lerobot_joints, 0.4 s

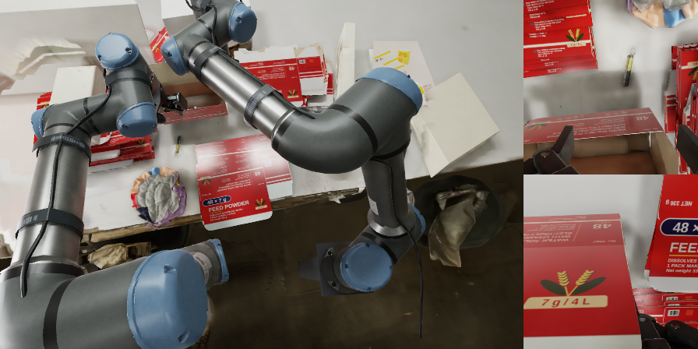R joints -50 -124 -65 -91 97 34, 583 77 186, -21 -2 -98, 8 -100 0, 3. L joints -77 -82 -115 -66 89 192, 467 242 220, 12 0 -99, 0 100 0, 87. Camera 6 -18 979, 32 -2 -95, -6 -100 0
{"right_j1.pos": -50.1, "right_j2.pos": -124.1, "right_j3.pos": -64.9, "right_j4.pos": -90.9, "right_j5.pos": 97.0, "right_j6.pos": 34.0, "right_grip.pos": 3, "left_j1.pos": -77.3, "left_j2.pos": -82.0, "left_j3.pos": -115.5, "left_j4.pos": -65.9, "left_j5.pos": 88.6, "left_j6.pos": 191.6, "left_grip.pos": 100}

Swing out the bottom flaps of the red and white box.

{"right_j1.pos": -48.9, "right_j2.pos": -119.9, "right_j3.pos": -67.7, "right_j4.pos": -88.9, "right_j5.pos": 95.2, "right_j6.pos": 35.5, "right_grip.pos": 0, "left_j1.pos": -80.3, "left_j2.pos": -88.4, "left_j3.pos": -105.0, "left_j4.pos": -65.0, "left_j5.pos": 88.9, "left_j6.pos": 183.2, "left_grip.pos": 99}
